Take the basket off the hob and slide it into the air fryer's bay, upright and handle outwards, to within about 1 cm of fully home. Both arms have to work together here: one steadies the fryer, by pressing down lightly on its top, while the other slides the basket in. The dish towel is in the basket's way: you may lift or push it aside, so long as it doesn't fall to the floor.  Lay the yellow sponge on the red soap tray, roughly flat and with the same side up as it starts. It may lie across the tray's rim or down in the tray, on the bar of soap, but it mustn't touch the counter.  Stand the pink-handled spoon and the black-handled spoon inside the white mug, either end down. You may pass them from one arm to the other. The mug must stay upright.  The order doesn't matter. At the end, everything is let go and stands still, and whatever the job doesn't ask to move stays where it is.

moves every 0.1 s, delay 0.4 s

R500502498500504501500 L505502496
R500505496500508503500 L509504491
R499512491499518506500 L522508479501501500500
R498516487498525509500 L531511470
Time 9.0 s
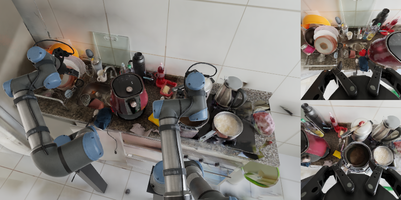C553 R554707412512589544597497478088 L377705455510588546597501477087

R497521484498533511493 L544516459502502499500
R498522483498535512493 L549519454
R498523482498537512490 L552520450502502499500
R498523482498537512500 L553519450502502499500
R497523482498537512494 L552521452502503499500
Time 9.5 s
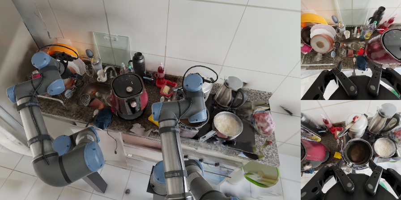C553 R554712408515591539589504455088 L386708448510588547597502476087

R497523482498537512500 L553523453502503499500
R496523482498537513494 L553528457
R497523482498537513500 L554531459501502499500
R497524482499536513493 L554537466
R497525482498536512500 L554541469501502499500
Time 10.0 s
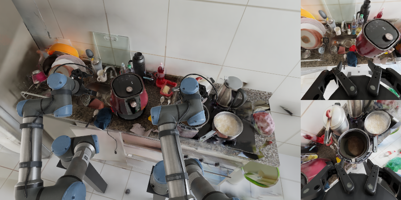C553 R553722400516595527549516414076 L409718426513586549596501473087

R497532484498534511493 L553547476501501500495
R498538487498533511500 L552550479501501500495
R500545494499521507500 L550554486500501500493
R501546501500511504500 L549556489
R501536504 L547559493500501500495
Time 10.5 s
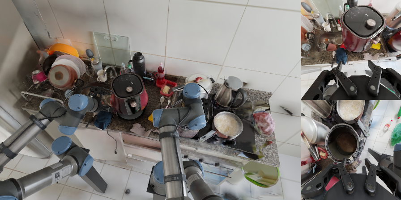C553 R552733392509598516491517402067 L434733410516585550595500470087

R501525503 L547559493
R501510502 L546559494500501500495
R500505501 L547558493
L542553494500501500495
L538547494
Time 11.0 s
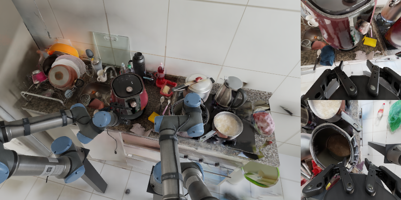C553 R552751391505599513465514407064 L456758404517585550595500468078

L526532497
L518521498
L507508500
L504503499
hold
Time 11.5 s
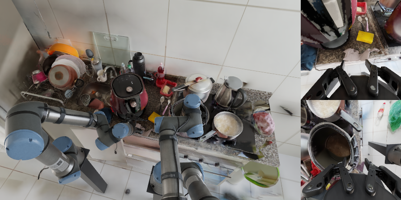C553 R552753391505599513465514407064 L475781402517585550594500467072

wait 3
L501505503
L502510506
L503524513
L504534518
L504540521
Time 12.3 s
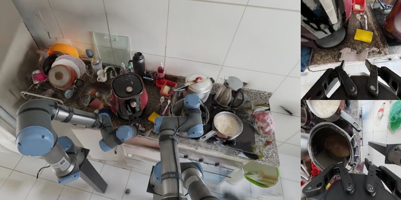C553 R552753391505599513465514407064 L478785401517585550595500467072

L504538520
L503529515
L502521511
L502512507
L501511506
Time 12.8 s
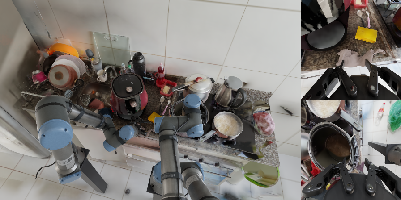C553 R552753391505599513465514407064 L480797408518585550595500467072

L500506503500500501460
L499503502499500501460
L499501500499500501460
L497503499499500501460
L498500498500500501460
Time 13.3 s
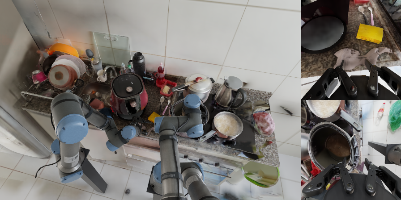C553 R552753391505599513465514407064 L481804412518584551595500467072

L499501499500500500460
L498500499499500501460
L499500499499500500460
hold
L499499500
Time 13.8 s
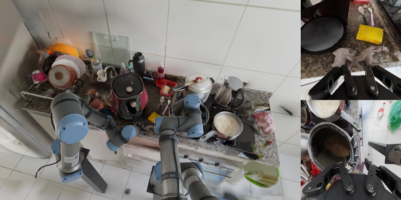C553 R552753391505599513465514407064 L482804413518584551595500467046

L499494499
L498489498
L497479496
L496474494
L495468494
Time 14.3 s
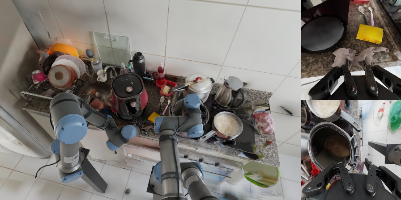C553 R552753391505599513465514407064 L481803412517585550595500467046

L495466494
L495460495
L495457495
L496465497
L497475498
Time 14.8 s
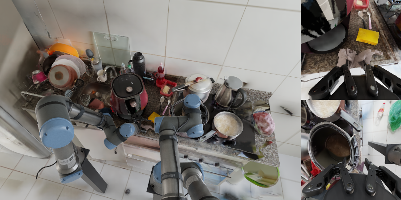C553 R552753391505599513465514407064 L480793410517585550595500467046

L499489499
L500494500
hold
hold
hold
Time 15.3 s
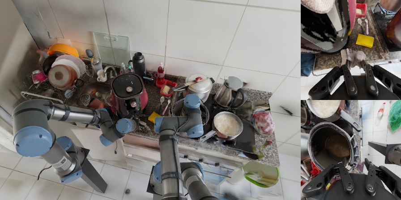C553 R552753391505599513465514407064 L478779409517585550595500467045

hold
R501504500 L498494499
R501509500 L495488498499500501490
R501517501 L489471495497500501490
R501522501 L485459494495500502490
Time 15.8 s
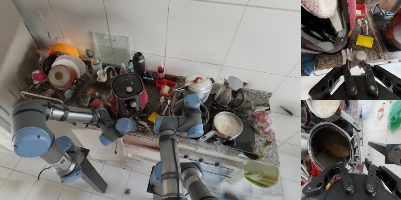C553 R552753391505599513465514407064 L478778409517585550595500467045

R501523502 L476450494495500502490
R502522503 L470450496495501502490
R501516503 L455455501497501501490
R501513502 L445458506
R500506501500500500460 L433470513
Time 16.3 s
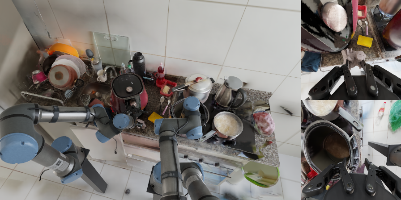C553 R552759391505599513465514407064 L473768407516587546595500467045

R500504501500500500460 L430477516
R500501500500500500460 L428490520
R500501500500500500460 L428496522
R500501500500500500463 L428503524
R500500500500500500463 L429505525
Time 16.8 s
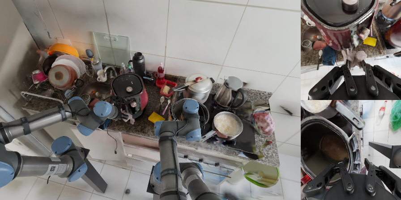C553 R552765392505599513465514407054 L451749409515589543594501467045

R500500500500500500463 L429507526499499500490
L429509527
L431511528498498500490
L432513530498498501490
L432515531497498501490
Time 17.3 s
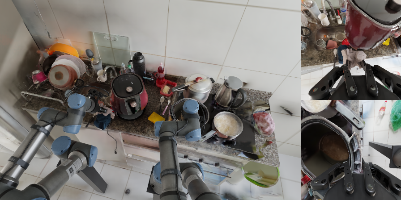C553 R552765392505599513465514407038 L418748419515589543594500467045

L432516532497498501490
L434521531496498501490
L436524531496498501490
L447535525496498501490
L456543521497498501490
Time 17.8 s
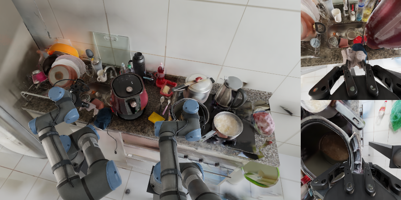C553 R552765392505599513465514407038 L387754432513591540595500469045

L472552514
L479556511498498500490
L488559507
L490560506498498500490
L493557504
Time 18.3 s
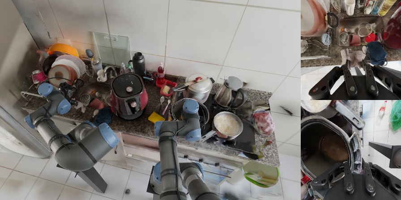C553 R552765392505599513465514407038 L362768444510593536596501472045

L493555504498499500490
L495540502
L496527502
L498511501500499500526
L499507500500499500526
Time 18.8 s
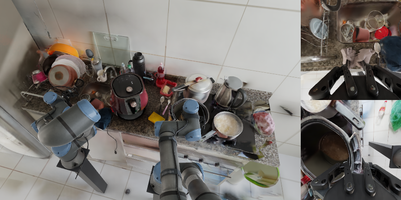C553 R552765392505599513465514407038 L356793447508594534597501474045

L500502500500499500526
L501501499500500500520
L501500500500500500508
hold
hold
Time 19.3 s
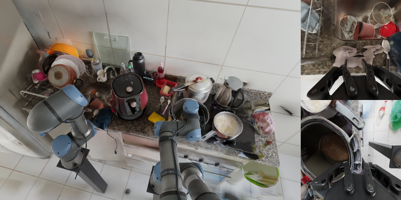C553 R552765392505599513465514407038 L355802448508594534597500475057

hold
hold
hold
hold
hold
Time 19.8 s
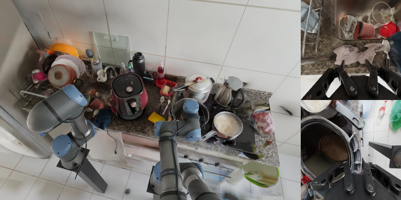C553 R552765392505599513465514407038 L355803448508594533597500475071

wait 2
L500494499
L500487499
L500469497
L500456496
L505438496
L511432497499501501500
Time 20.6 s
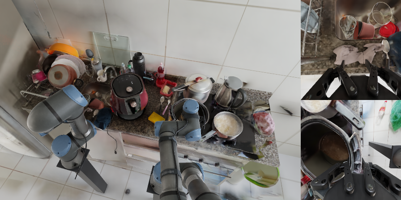C553 R552765392505599513465514407038 L355802448509594533597500475071

L523430501498502501490
L532434503497503501490
L541437506496503501481
L543438507496504502491
R497494500 L544440507495504502483
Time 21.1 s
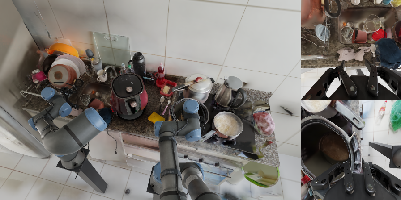C553 R552765392505599513465514407038 L358779446508594533597500475071

R494488499 L544441507495504502491
R487484492499493500490 L544442507495503501482
R483484486498487500490 L545441508496504501491
R476491478498475500490 L548445508495504501482
R473496475499468500490 L552448509495505502490
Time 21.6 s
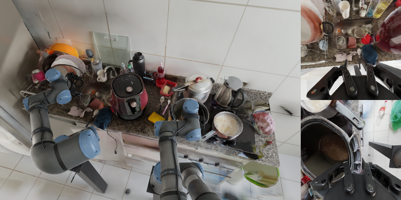C553 R552764392504599513465514407038 L376751449508596526595501469047

R470502475500461500490 L559458511494506503483
R471502479500460500490 L563465512494507503492
R470503485500460500490 L568477514494507503487
R470503489500460500490 L570484515494507503495
R467505494500461500490 L571495516494507503490
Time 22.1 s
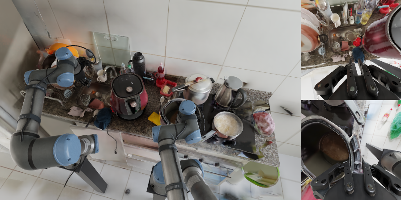C553 R542759384501599512496512401038 L398726453507598518593500463024

R466507496499462500490 L572501516494508503495
R466515495499470499490 L569505515494508503491
R468521493499477498490 L568505515494508503495
R471530491500485497490 L553507512495506503493
R472532490500489496490 L542509509497504502500
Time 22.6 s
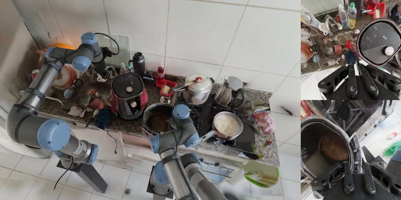C553 R528760379493599511555513418038 L429717460504600508588501453009

R480527491500494497490 L522516505498502501500
R486518493500496498490 L512520503
R495509497 L503521501
R498505498 L501518500
R501501500 L500510500
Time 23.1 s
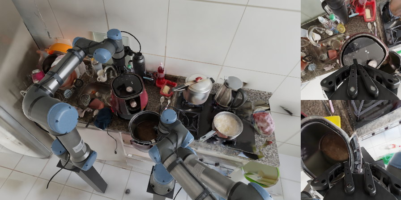C553 R515771376494599508578510438038 L454720465500600501583500444000

L500505500
hold
hold
hold
R495501504
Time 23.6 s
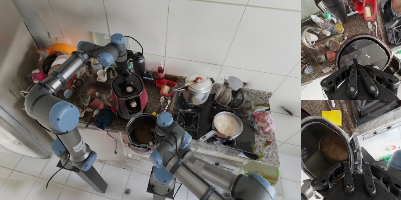C553 R512774375495600508580509440038 L455728466500600500583500444000

R490501509499500500490 L500502500
R480502519 L500503500
R474501526499501500490 L500503500
R470501533 L500502500
R472501536 L500502500
R476502538500501500490
R478502538 L500502500
